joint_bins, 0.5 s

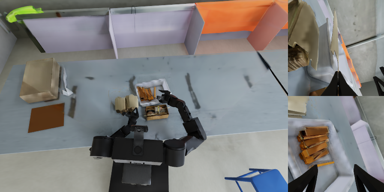R joints -36 36 29 -97 -5 45 20, 518 -129 217, 64 65 -41, 67 -20 72, 56. L joints 6 -19 -45 107 92 21 34, 414 59 113, 99 -16 -4, -2 -34 94, 1. Camera -170 -38 1333, 51 3 -86, 6 -100 1

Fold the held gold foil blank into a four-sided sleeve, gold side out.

116 144 149 137 188 124 22 163 158 89 114 143 119 121 81 0
